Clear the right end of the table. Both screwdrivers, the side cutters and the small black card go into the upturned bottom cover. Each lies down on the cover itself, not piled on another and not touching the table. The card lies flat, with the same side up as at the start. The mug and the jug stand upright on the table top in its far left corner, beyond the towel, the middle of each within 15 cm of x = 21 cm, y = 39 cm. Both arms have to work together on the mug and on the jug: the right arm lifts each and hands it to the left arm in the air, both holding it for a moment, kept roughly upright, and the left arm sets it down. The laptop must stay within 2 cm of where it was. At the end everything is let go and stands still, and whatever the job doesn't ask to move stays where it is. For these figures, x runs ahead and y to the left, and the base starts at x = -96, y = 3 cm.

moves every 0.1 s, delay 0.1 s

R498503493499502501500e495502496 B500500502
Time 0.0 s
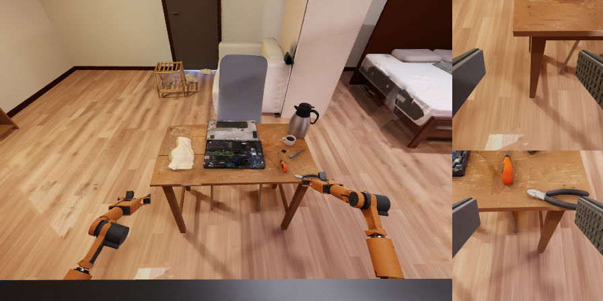C544 R603691395500566575600500501073e607649256 L402701379498566575600501502073e400651239 E500545

R497511472495507505500e482505483 L497500500
R498522442489513510500e466508467 L498500500
R505531413484521512500e453507453
R515538385479529513500e443502442
R524540361476534513500e440494439
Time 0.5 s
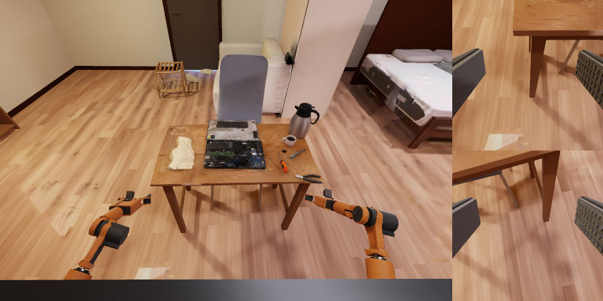C544 R605702360507582557594514468073e589649239 L403701379498566575600501502073e400651239 E500545

R528536345474537510500e443487439
R524526350475535507500e452483449
R516515371479529505500e461482460
R508506417486518502500e477488476
R503502466494507500500e491495490
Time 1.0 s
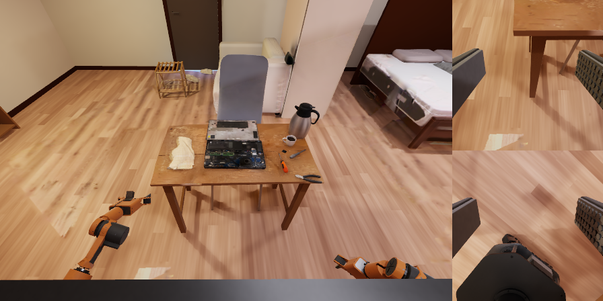C544 R616714295516598515563502422073e568644216 L403701379498566575600501502073e400651239 E500545

R501500495
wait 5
B505499501
B510498503
B514497504
B518496505
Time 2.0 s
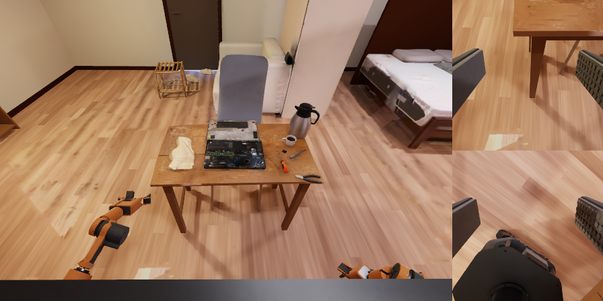C544 R616714291516598512560500420073e566643215 L403701379498566575600501502073e400651239 E500545

B519495505
B519495505
B519495505
B519495506
B520495506
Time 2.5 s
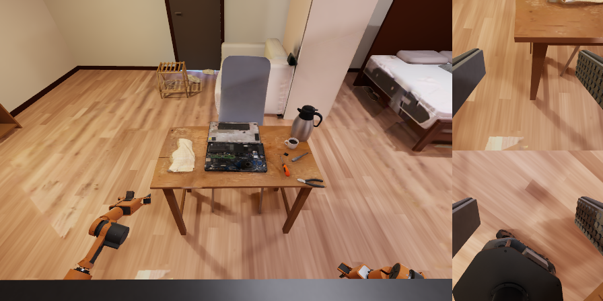C544 R618715295516598512560500420073e568645219 L404703382498566575600501502073e402653242 E500545

B520495506
B520495505
B520495505
B519495505
B519495506
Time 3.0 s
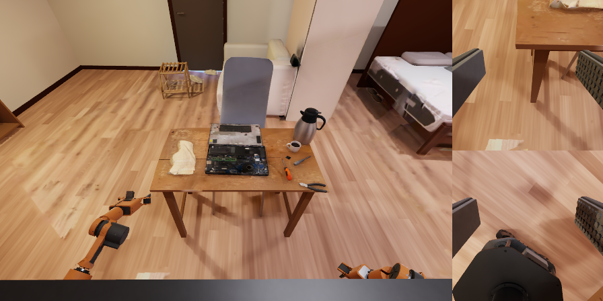C544 R611711290516598512560500420073e560640213 L398698378498566575600501502073e395648237 E500545

B519495506
B519495506
B519495505
B519495505
B520495505
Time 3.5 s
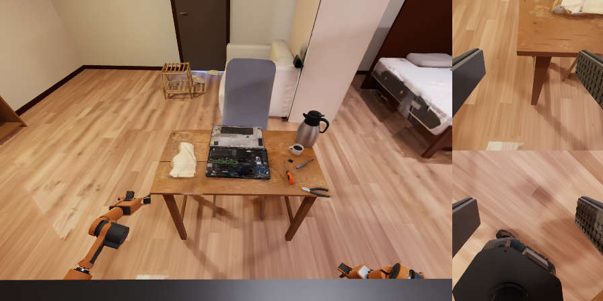C545 R614714292516598512560500420073e564644216 L401702380498566575600501502073e398652240 E500545

B520495505
B520495506
B520495506
B519495506
B519495505
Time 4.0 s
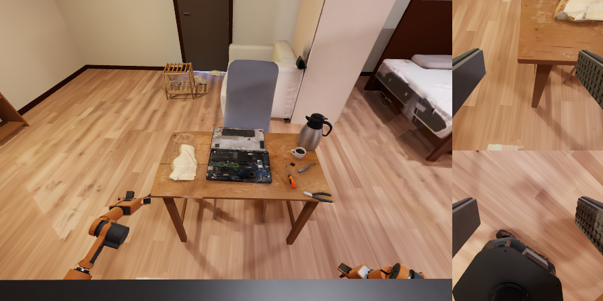C544 R615708294516598512560500420073e565638217 L402696381498566575600501502073e399646241 E500545

B519495505
B519495505
B519494505
B519494506
B519495506
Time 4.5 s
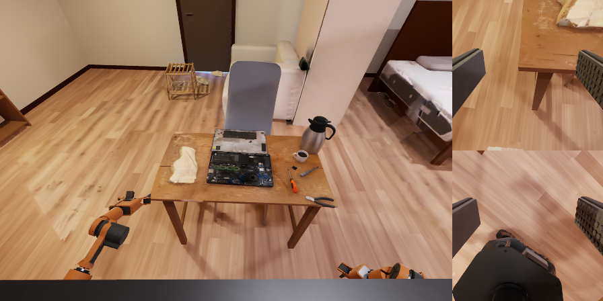C544 R615713290516598512560500420073e563643214 L402701379499566575600501501073e398651239 E500545

B520495506
B520495505
B520495505
B519495505
B519495506
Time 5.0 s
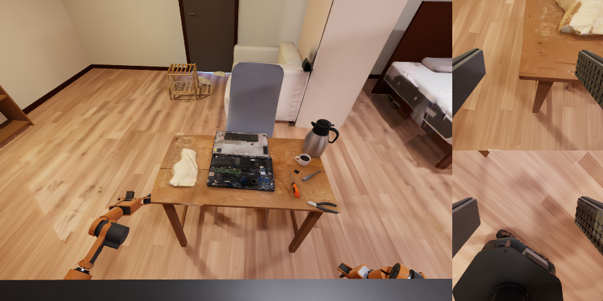C545 R616717290516598512560500420073e566647213 L403705378498566575600501502073e400655237 E500545

B519495506
B519495505
B519495505
B519495505
B519495506
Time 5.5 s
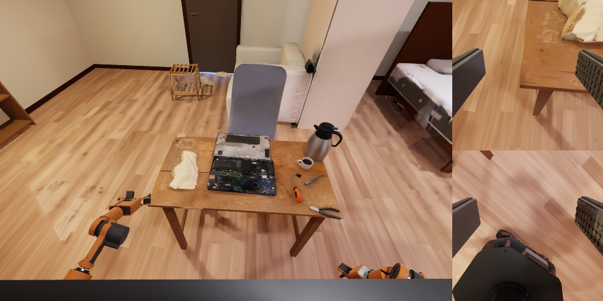C545 R613714291516598512560500420073e562643214 L399701378498566575600501502073e397652238 E500545

B520495506
B520495506
B520495505
B520495505
B519495505
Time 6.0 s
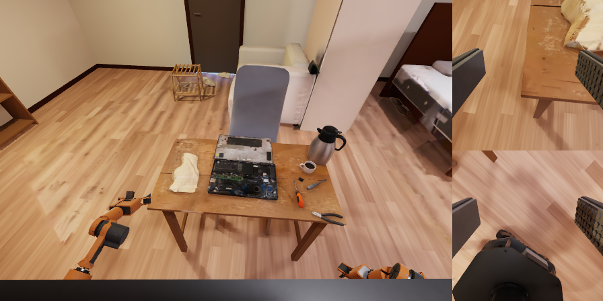C545 R615717285516598512560500420073e564646209 L402704374498566575600501501073e398655233 E500545

B519495506
B519495506
B519495506
B519494505
B519494505
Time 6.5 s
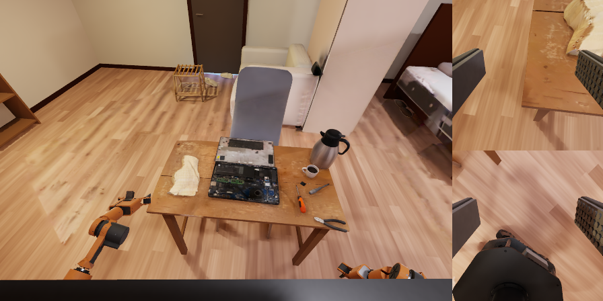C545 R613716290516598512561500421073e563645213 L399703376497566575600501503073e398654236 E500545

B519494505
B519495505
B519495506
B519495506
B520495506
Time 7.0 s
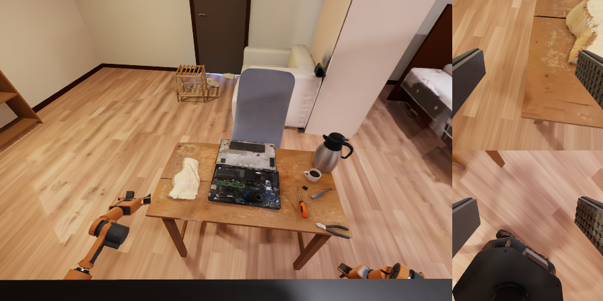C544 R611710291516598512560500420073e560639214 L398697379498566575600501501073e395648239 E500545

B520495505
B520495505
B519495505
B519495505
B519495506
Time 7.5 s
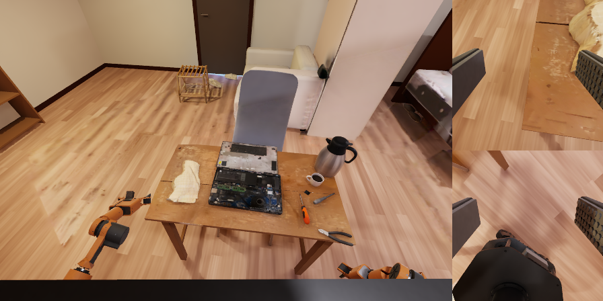C545 R613714288517598512559500419073e561643212 L400701378499566575600501500073e396651238 E500545

B519495506
B519495506
B519495506
B519495505
B519495505
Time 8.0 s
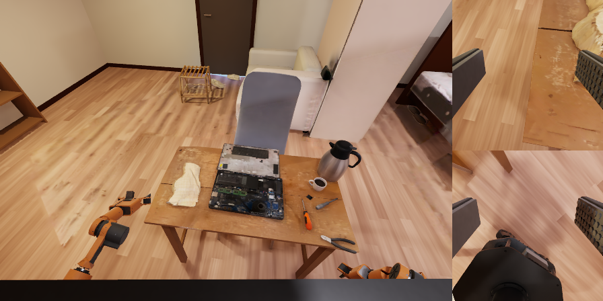C544 R614713295516598512560500420073e563643218 L400701382498566575600501502073e398651242 E500545

B519495505
B520495505
B520495506
B520495506
B519494506
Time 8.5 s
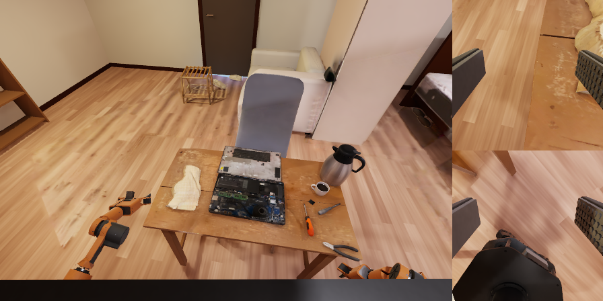C544 R615718290516598512560500420073e565648213 L402706377498566575600501502073e399656237 E500545

B519494505
B519494505
B519495505
B519495505
B519495506
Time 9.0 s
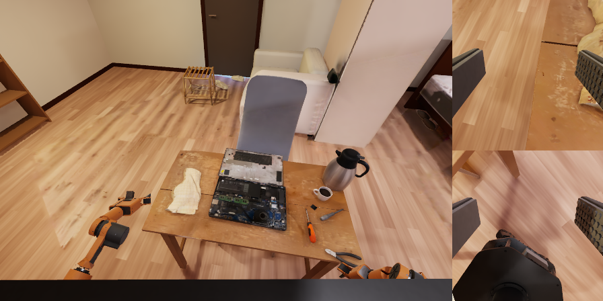C544 R614713292516598512560500420073e563643215 L400701380498566575600501502073e397651240 E500545

B519495506
B519495506
B519495505
B519495505
B519495505
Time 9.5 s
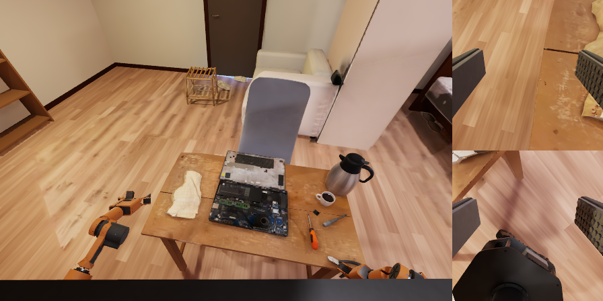C545 R615716292516598512560500420073e565645215 L402703379498566575600501502073e399653239 E500545

B520495505
B520495506
B520495506
B519495506
B519495506
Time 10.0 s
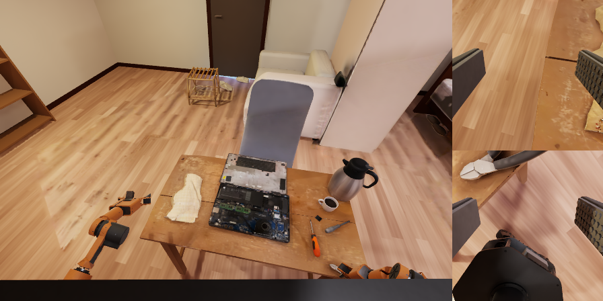C545 R612716290516598512561500420073e561645213 L397703376498566575600501502073e396653235 E500545

B519495505
B519495505
B519495505
B519495505
B519495506
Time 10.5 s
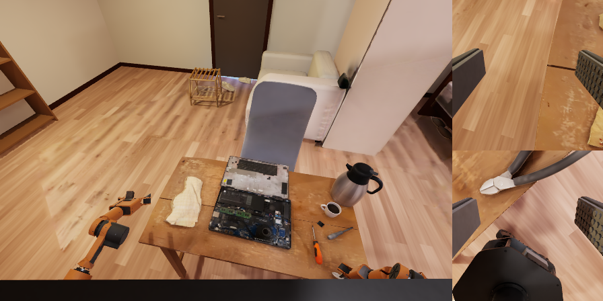C544 R606715289516598512559500420073e555644213 L394702379499566575600501501073e390652239 E500545

B519495506
B519495506
B519495505
B519495505
B519495505
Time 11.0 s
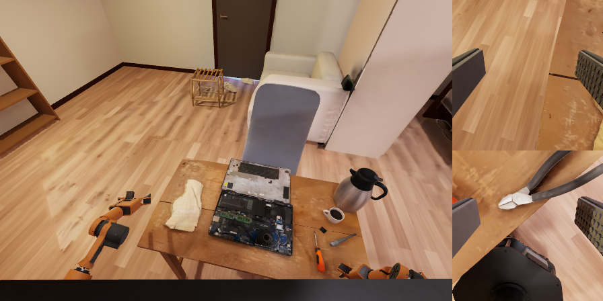C545 R613716291516598512560500420073e563645214 L400703378498566575600501502073e397653238 E500545

B520495505
B520495506
B520495506
B519496506
B519496505
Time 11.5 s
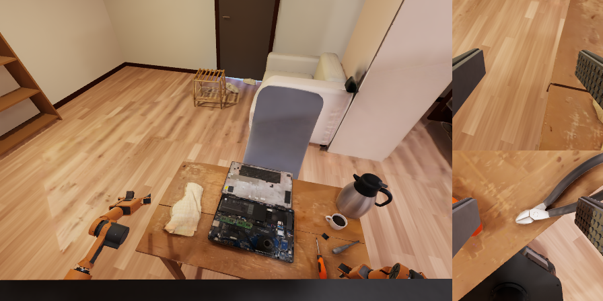C545 R614715291516598512559500420073e563644215 L401702380499566575600501501073e397653240 E500545

B519496505
B519496505
B520496506
B520496506
B520497506
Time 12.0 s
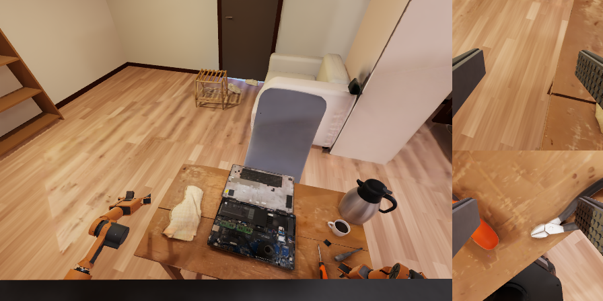C545 R612713291516598512560500420073e561642215 L399700380498566575600501501073e396651240 E500545

B520497506
B520497505
B519497505
B519497505
B519497505
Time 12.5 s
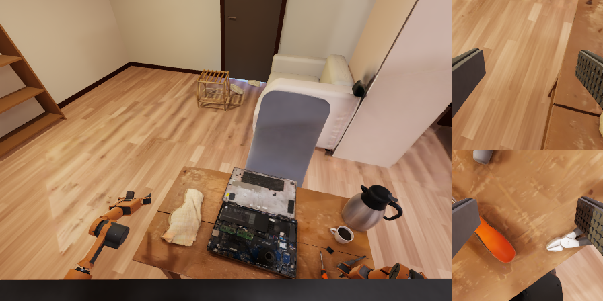C544 R613715291516598512560500420073e563644214 L399702378498566575600501502073e397652238 E500545

B520497505
B520496506
B520496506
B520496506
B520497505
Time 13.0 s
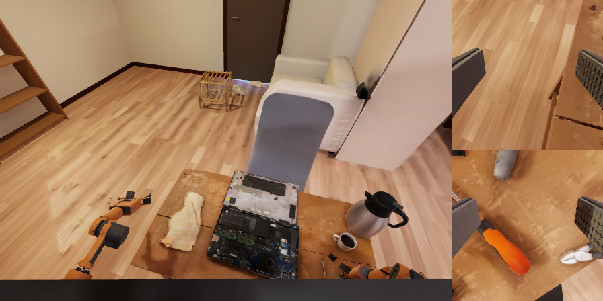C544 R616713292516598512561500420073e566642215 L402700379498566575600501502073e400650238 E500545

B520497505
B520497505
B520497506
B519497506
B519497506
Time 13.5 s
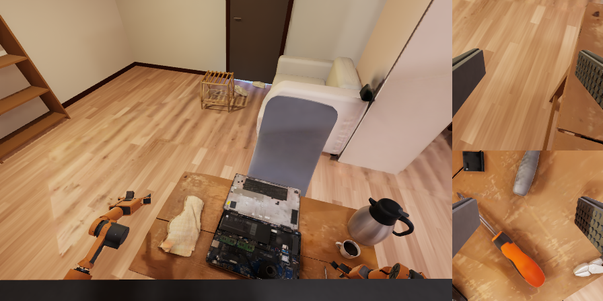C545 R613716291516598512560500420073e562645214 L399703378498566575600501502073e397653238 E500545

B519497505
B520497505
B520497505
B520496505
B520496506
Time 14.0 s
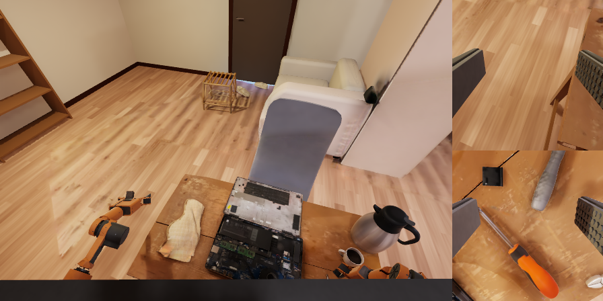C544 R612712298516598512560500420073e561641222 L399699386498566575600501501073e396649246 E500545

B519496506
B519497505
B519497505
B515498504
B510499502
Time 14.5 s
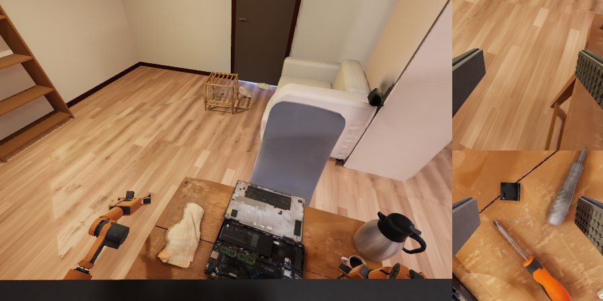C544 R614714292516598512560500420073e563643215 L401701380498566575600501502073e398652239 E500545

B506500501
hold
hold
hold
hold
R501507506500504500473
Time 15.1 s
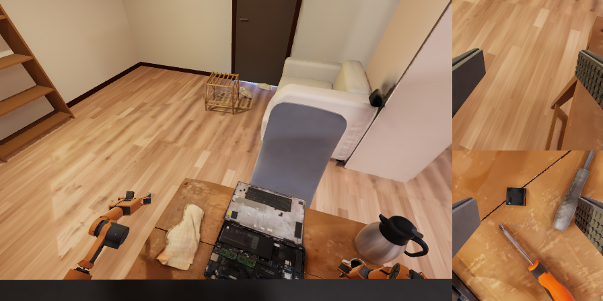C544 R614714291516598512560500420073e564644215 L401701380498566575600501501073e398652239 E500545

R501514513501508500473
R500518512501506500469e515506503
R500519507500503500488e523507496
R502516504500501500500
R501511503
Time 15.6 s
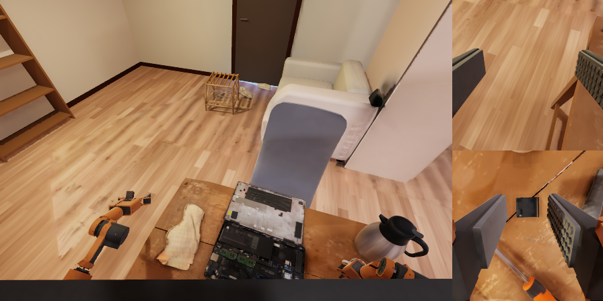C544 R615722296518598511552501415034e568645217 L401701380498566575600501501073e398652239 E500545

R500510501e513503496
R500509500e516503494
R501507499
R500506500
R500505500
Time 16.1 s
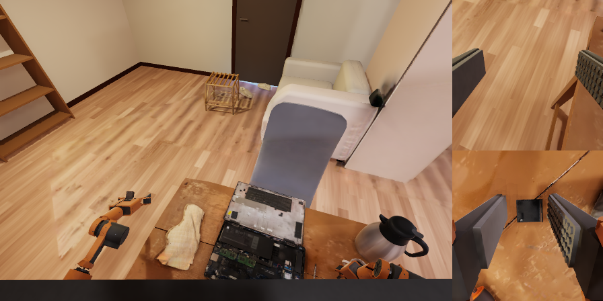C544 R615726297517598512552501414034e572646215 L401701380498566575600501501073e398652239 E500545

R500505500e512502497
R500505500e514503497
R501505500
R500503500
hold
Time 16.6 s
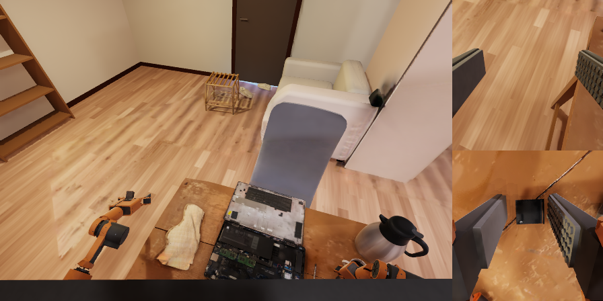C544 R615728297517598512552501414034e575647214 L401701380498566575600501501073e398652239 E500545

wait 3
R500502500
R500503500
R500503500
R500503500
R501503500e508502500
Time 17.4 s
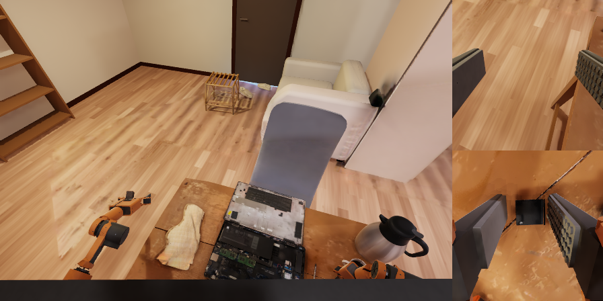C544 R615729297517598512552501414034e575647214 L401701380498566575600501501073e398652239 E500545

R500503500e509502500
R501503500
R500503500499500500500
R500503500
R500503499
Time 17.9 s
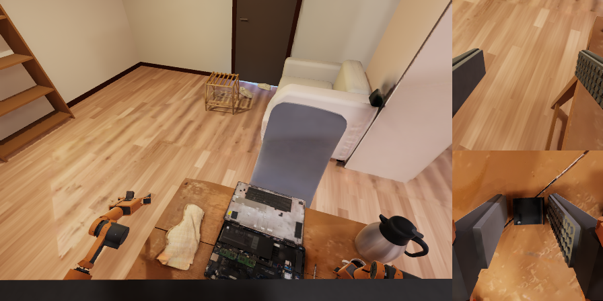C544 R615731296517598511551500414034e577647213 L401701380498566575600501501073e398652239 E500545

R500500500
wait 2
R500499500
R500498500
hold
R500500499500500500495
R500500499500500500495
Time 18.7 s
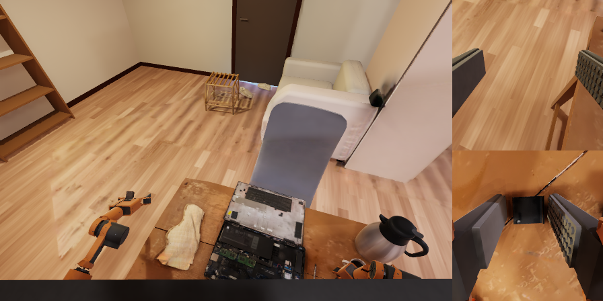C544 R614731296517598510552500414034e577647214 L401701380498566575600501501073e398652239 E500545

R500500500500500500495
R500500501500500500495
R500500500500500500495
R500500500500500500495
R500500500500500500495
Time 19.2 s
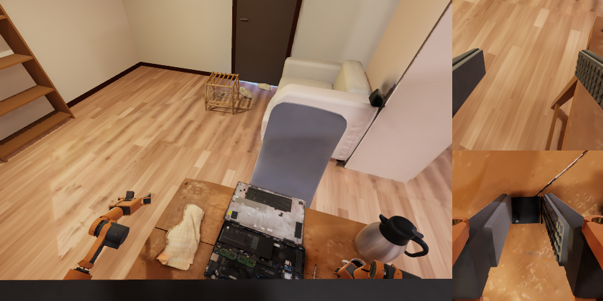C544 R615731296517598510552500414026e577647214 L401701380498566575600501501073e398652239 E500545

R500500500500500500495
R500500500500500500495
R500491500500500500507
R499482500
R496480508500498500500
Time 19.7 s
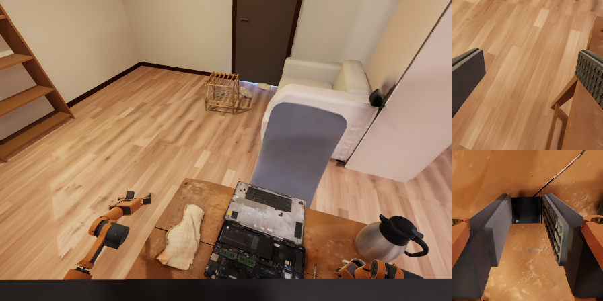C544 R615728296517598510551500414026e577647214 L401701380498566575600501501073e398652239 E500545

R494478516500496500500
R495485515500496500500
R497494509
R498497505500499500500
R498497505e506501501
